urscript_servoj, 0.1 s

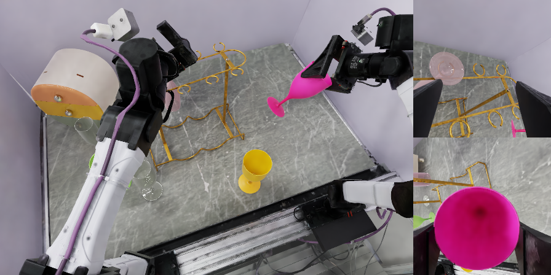R joints -17 68 79 -55 -28 24, 296 -300 311, 75 26 -60, -20 -78 -59, 82. L joints -34 80 88 -14 -17 -35, 386 81 433, 95 -29 -9, -20 -81 55, 90. Camera -85 147 833, 49 -16 -86, -32 -95 0
servoj([-0.2958, 1.1815, 1.3875, -0.9631, -0.4802, 0.4132]) # right
rq_move(26) # right
servoj([-0.6005, 1.3998, 1.5425, -0.2389, -0.3050, -0.6025]) # left
rq_move(3) # left

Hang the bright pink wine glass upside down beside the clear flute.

servoj([-0.2894, 1.1122, 1.3760, -0.9772, -0.6278, 0.5612]) # right
rq_move(141) # right
servoj([-0.6211, 1.3640, 1.4952, -0.2193, -0.3025, -0.7794]) # left
rq_move(0) # left
